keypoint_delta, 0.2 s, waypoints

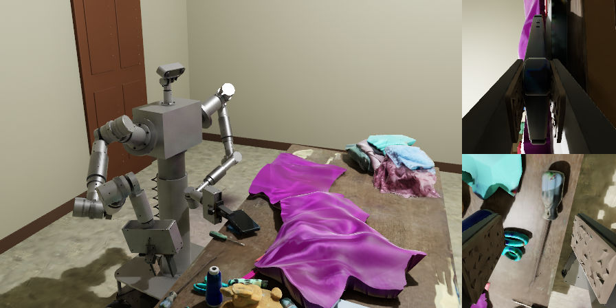R -191 717 986, 22 97 8, -93 18 32, 48. L -5 819 1500, 64 1 -77, 0 100 1, 15. Base. Camera 846, 0 34 94, 100 0 0

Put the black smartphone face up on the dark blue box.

R499500500497501501505500498 L495506497499484499499514500 B500500499
